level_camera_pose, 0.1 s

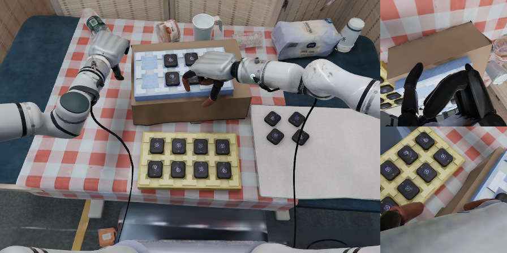R 32 569 425, -43 85 -30, -68 -9 73, 53, tips -6 86 132, -13 129 157, -17 76 90, -33 82 79, -47 83 64. L -186 582 543, 41 89 21, 9 -27 96, 75, tips 30 82 134, 44 145 144, 33 86 79, 49 84 69, 60 88 52. Camera 723, 2 87 50, 100 -2 0
R508642356457585470432491573053t500500500i500500500m500500500r500500500l500500500 L453645386541589521509473596075t500500500i500500500m500500500r500500500l500500500

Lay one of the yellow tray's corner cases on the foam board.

R503644352465589472423489563051 L453645386541589521509473596074
